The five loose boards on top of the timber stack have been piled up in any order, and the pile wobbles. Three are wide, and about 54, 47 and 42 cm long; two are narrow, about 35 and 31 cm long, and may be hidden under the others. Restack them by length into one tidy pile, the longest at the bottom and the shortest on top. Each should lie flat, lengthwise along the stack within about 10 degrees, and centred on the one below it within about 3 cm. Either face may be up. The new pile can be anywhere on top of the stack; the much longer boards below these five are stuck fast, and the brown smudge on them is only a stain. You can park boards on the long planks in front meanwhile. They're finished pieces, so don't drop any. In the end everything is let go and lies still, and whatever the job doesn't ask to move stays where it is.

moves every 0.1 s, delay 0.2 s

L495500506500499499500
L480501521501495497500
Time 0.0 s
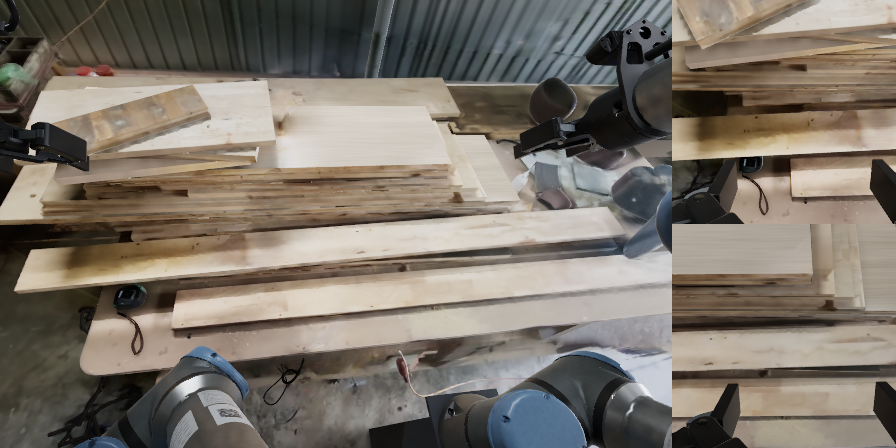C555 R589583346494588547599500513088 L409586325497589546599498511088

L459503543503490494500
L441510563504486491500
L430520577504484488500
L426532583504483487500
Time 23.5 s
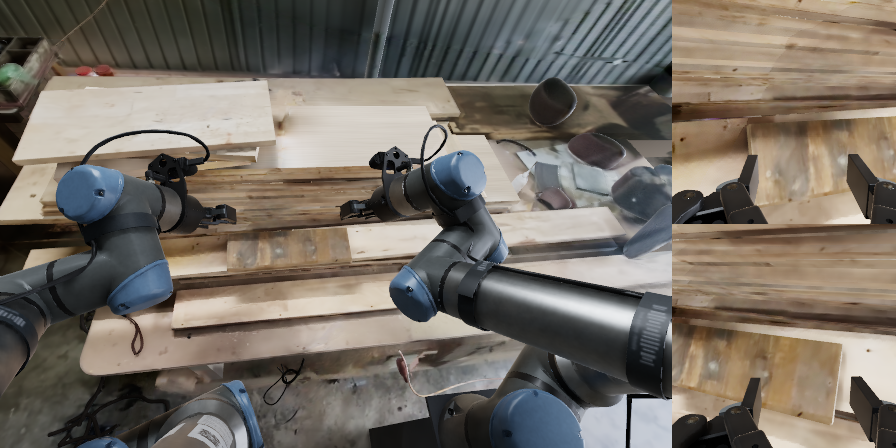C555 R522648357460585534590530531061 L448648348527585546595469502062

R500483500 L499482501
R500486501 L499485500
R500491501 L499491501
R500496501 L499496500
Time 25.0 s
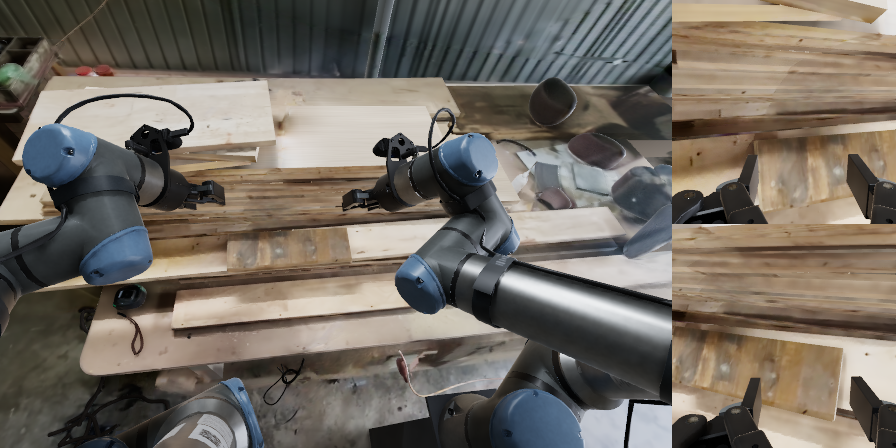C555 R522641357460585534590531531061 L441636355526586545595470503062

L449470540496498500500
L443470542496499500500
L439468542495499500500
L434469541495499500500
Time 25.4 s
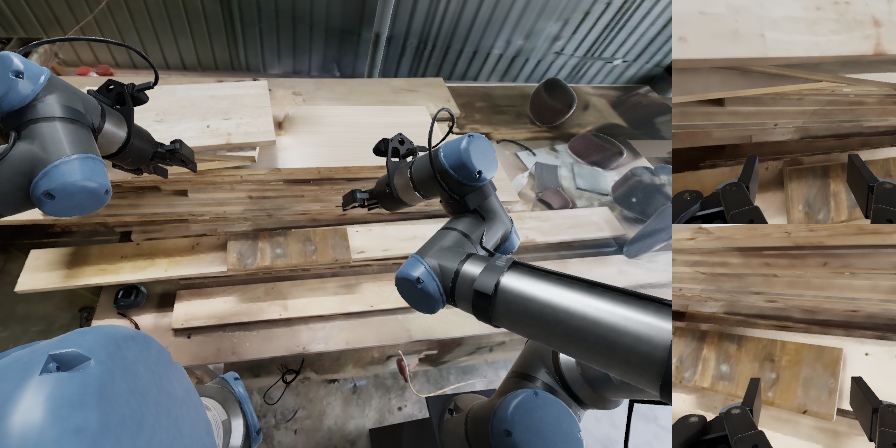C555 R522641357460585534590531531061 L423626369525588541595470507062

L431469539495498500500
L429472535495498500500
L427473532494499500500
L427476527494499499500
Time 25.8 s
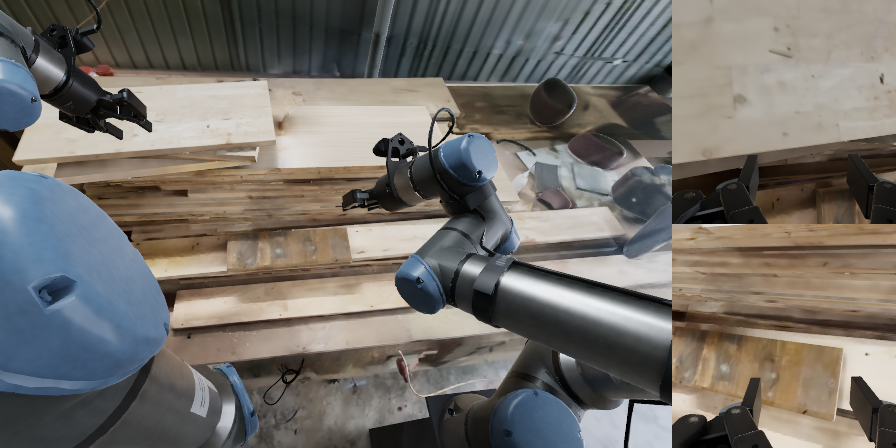C555 R522641357460585534590531531061 L399614383525590536595470510062

L428478523495499499500
L430482517495499498500
L433485513495499498500
L436488508495499498500
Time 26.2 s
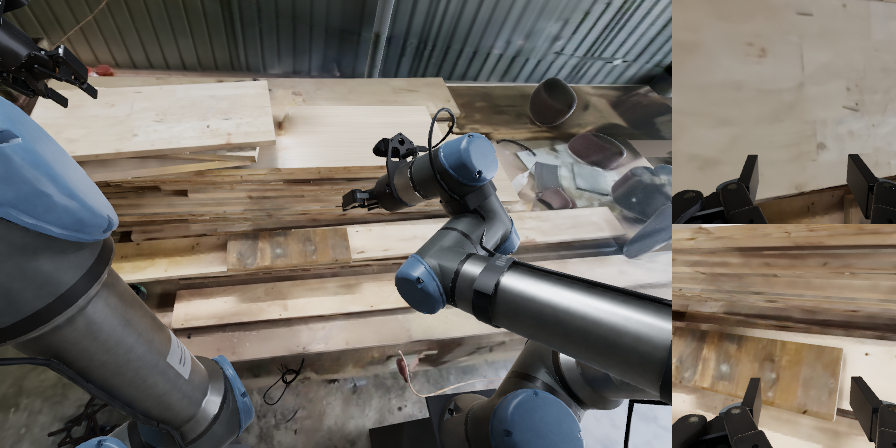C555 R522641357460585534590531531061 L373606392526592530594469513062

L442490504496499498500
L447493501496500498500
L453495499497500498500
L459497497497500499500
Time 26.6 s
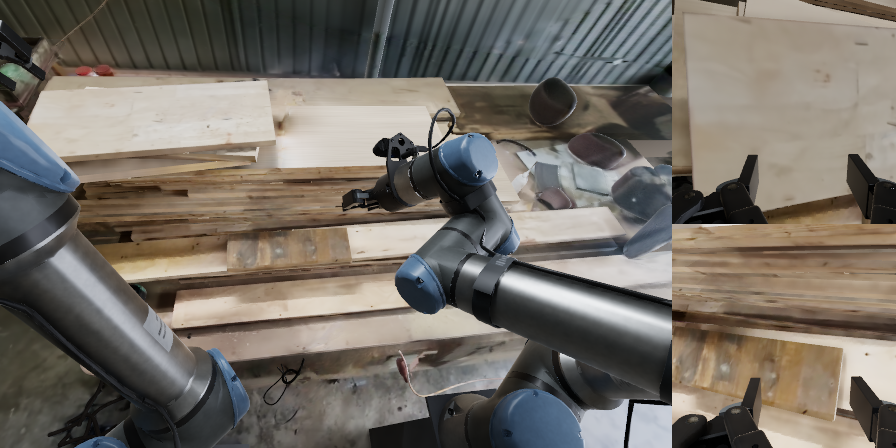C555 R522641357460585534590531531061 L351601394528593525593467516062

L466499495
L473500495498499499500
L481500496
L488500497
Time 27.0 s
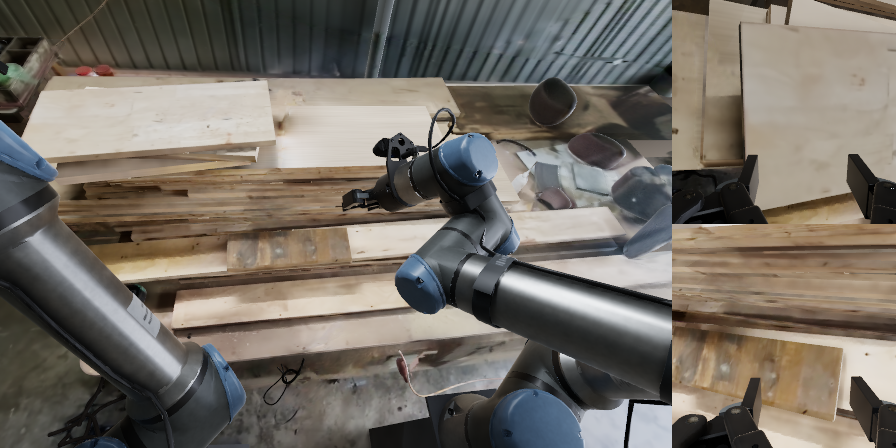C555 R522641357460585534590531531061 L338600392529593523593467517062

L495501499
L498502499
hold
hold
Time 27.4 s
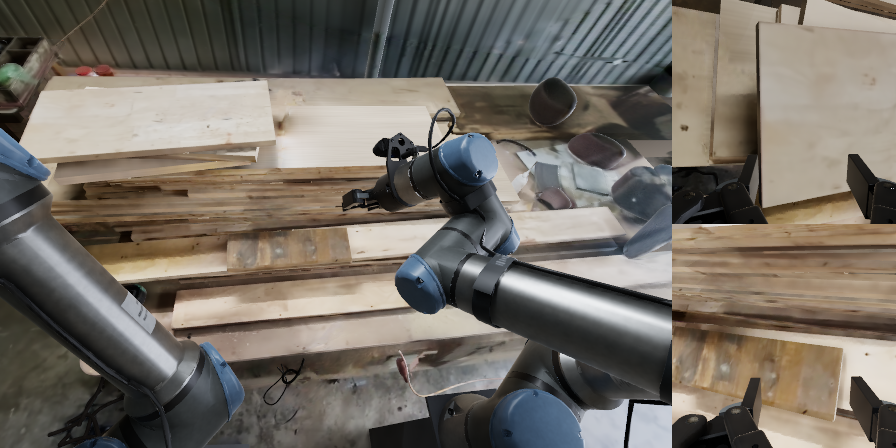C555 R522641357460585534590531531061 L336600392530593523592466518062

hold
R499499501
R494495506
R487490513499500500500
R480486520498500499500
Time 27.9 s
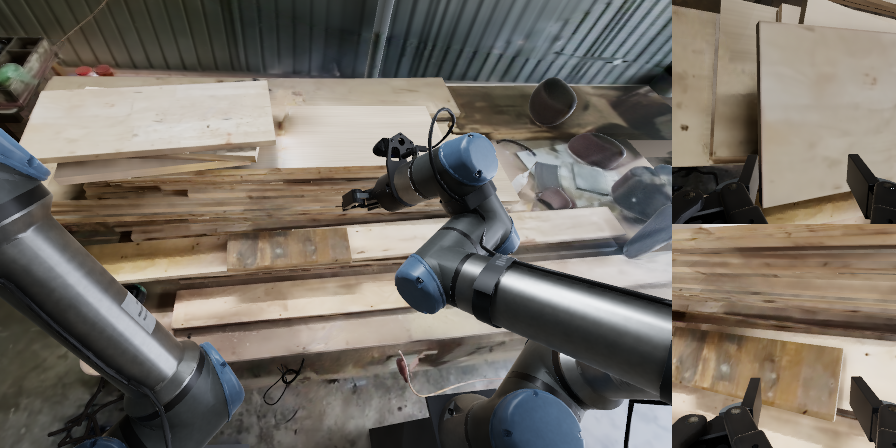C555 R522641358459585534590531531061 L336600392530593522592466518062

R474482526497500499500
R469478532496499499500
R465474537496499499500
R463472541496498499500
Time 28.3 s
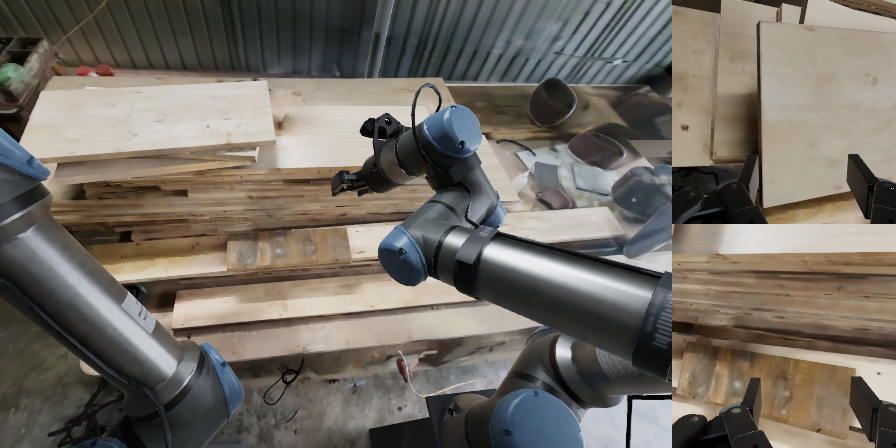C555 R513634367460586532590531530061 L335601392530593522592466518062

R461471543496498498500
R460470545495498498500
R459470546494499498500
R460471546494499499500
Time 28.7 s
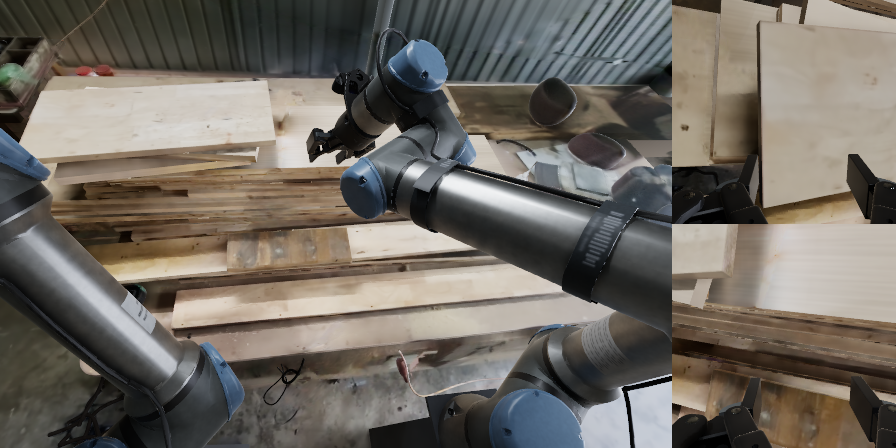C555 R499623382461588526590531531061 L335601392530593522592466518062

R462473545494499499500
R465475543495498499500
R468477541494498499500
R472479538495498499500
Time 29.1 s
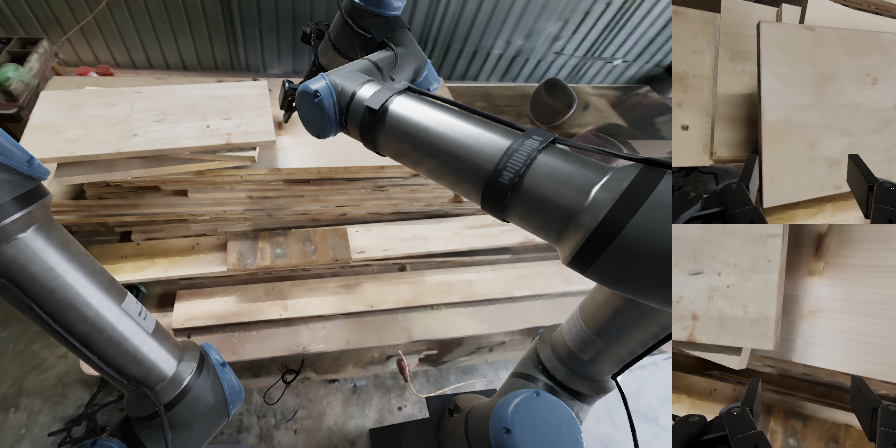C555 R484612398462591519590532530061 L335601392530593522592466518062

R475482534494499499500
R479486530495499499500
R482489527495499499500
R485491523496499499500
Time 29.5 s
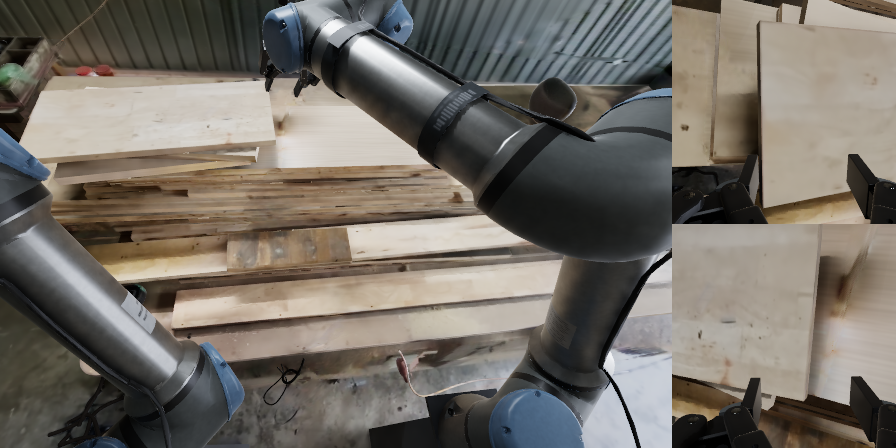C555 R475605411463592512590533529061 L335601392530593522592466518062

R488493519496499500500
R491495514496499500500
R493497511497500500500
R495499508
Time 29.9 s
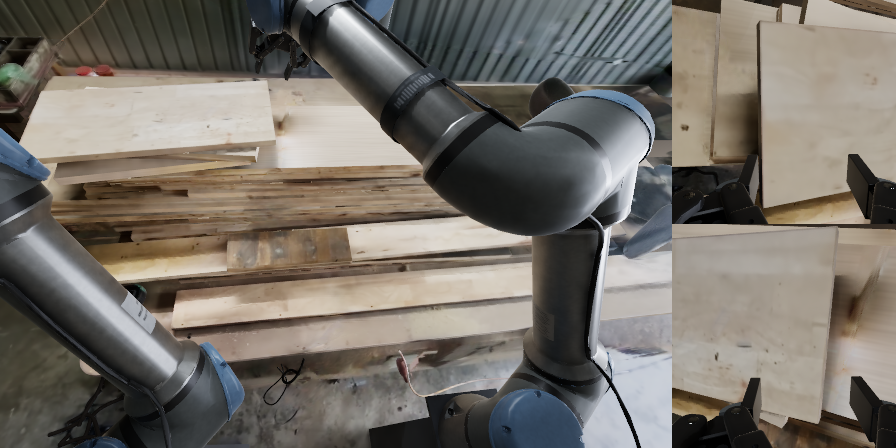C555 R470601418463593507590534529061 L335601392530593522592466518062

R497500505
R499501502
hold
R500502500
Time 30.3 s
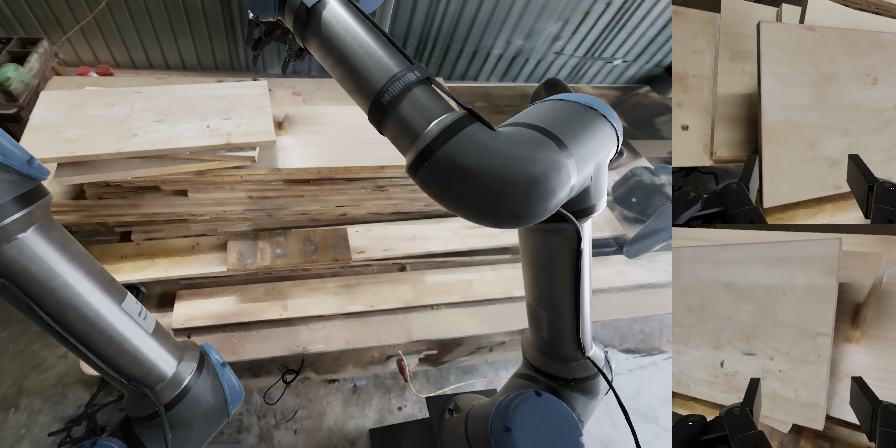C555 R469600420463593506590534528061 L335601392530593522592466518062

R500502500
R500502500
R500502500
hold
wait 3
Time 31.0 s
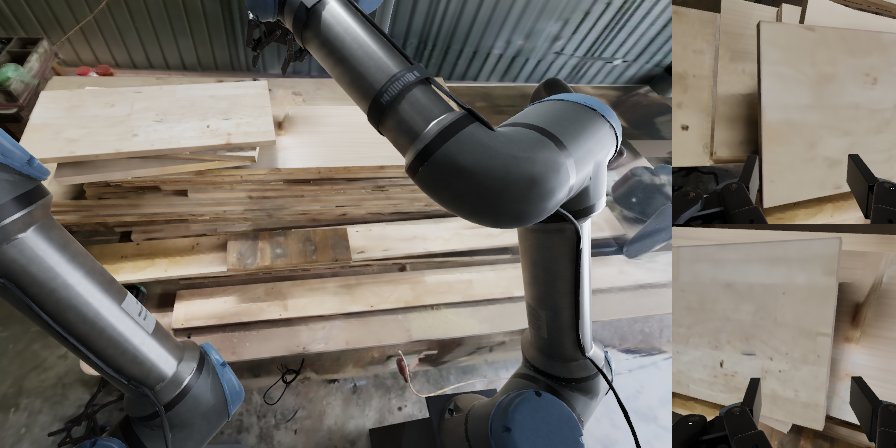C555 R469601420463593506590534528061 L335601392530593522592466518062

R498505502 L501505502
R497511503 L501511504
R496515504 L502515506
R496515503 L503515506
R496514503 L504515506
R496514502 L503514505
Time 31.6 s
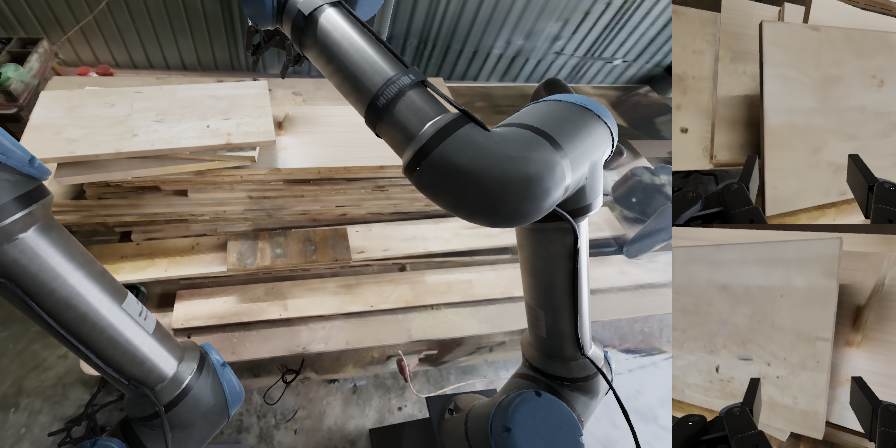C555 R468604421463593506590534528061 L335605393530593522592466518062

R496514502 L504512505
R495514503 L503512505
R495514503 L504514506
R495515503 L503513506
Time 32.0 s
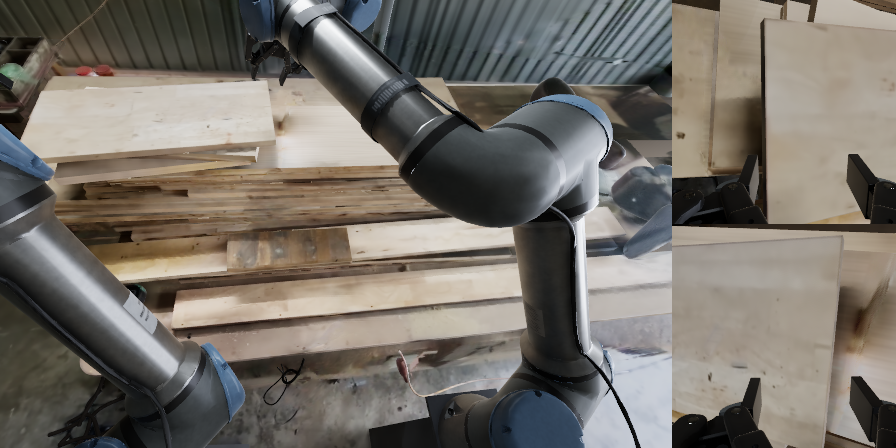C555 R467610423463593506590534528061 L336611395530593522592466518062

R495515502 L504515506
R496514503 L503514505
R496513503 L504514506
R496514503 L503514506500501499500
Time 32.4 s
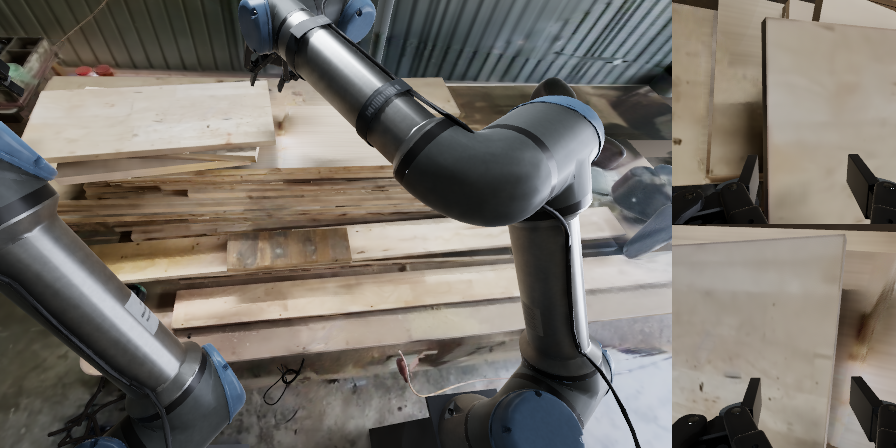C555 R465615424463593506590534528061 L337616396529593522592466518062

R496515503 L504515506
R495515503 L503516506
R495515503 L504515506
R495514502 L503514506
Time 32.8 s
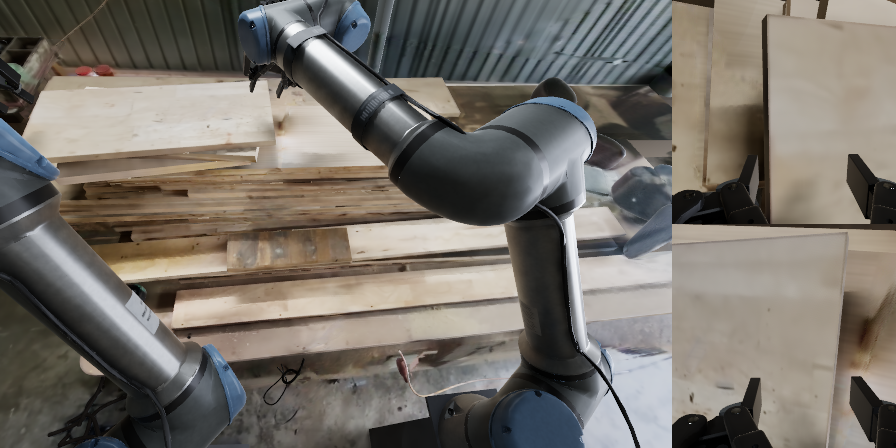C555 R464620425463593506590534528061 L338622398530593522592466517062

R497513501 L503514504
R498513500 L503513503
R498511500 L503511501
R498509499 L503508501
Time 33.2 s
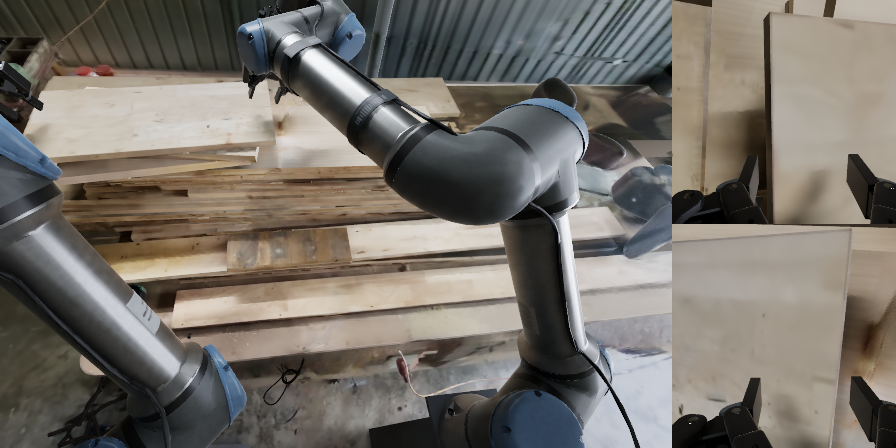C555 R463625426463593506590534528061 L338627399530593522592466517062

R497507499 L503506501
R498507499 L503505502
R497506499 L504504502
R497507499 L504504502
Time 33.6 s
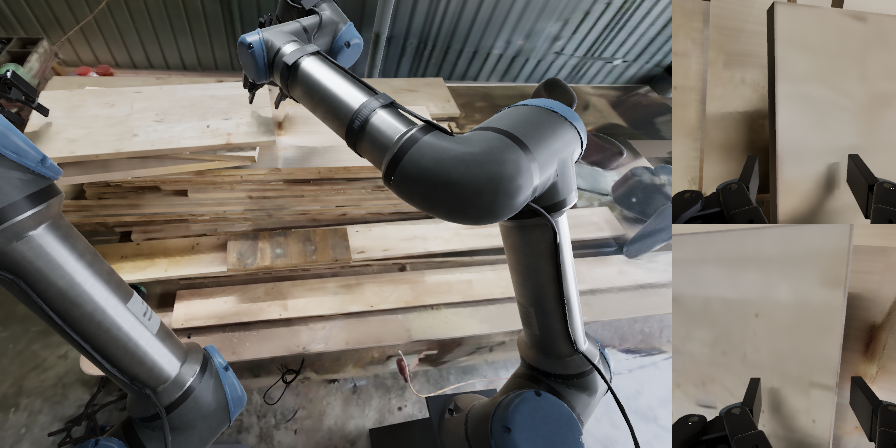C555 R462628426463593506590534528061 L339630399531593522592466517062

R495505498 L506502501
R493502499 L507499502
R492500498 L508497502
R492499497 L508497503
